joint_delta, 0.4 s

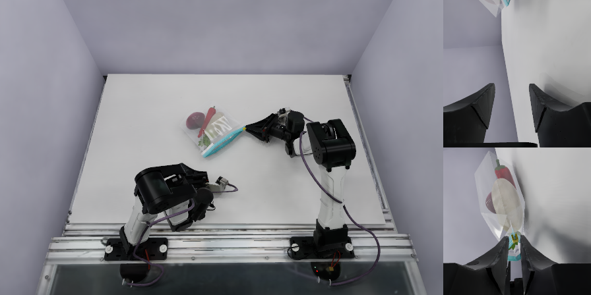R joints 8 131 59 53 -44 81, 458 -91 44, 56 79 -24, -20 -15 -97, 16. L joints -61 117 17 76 -64 63, 273 159 42, 98 10 -18, -17 -11 -98, 44. Camera -170 29 967, 50 -1 -86, -1 -100 0

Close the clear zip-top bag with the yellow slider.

R507503509495511500490 L500486519541497494499
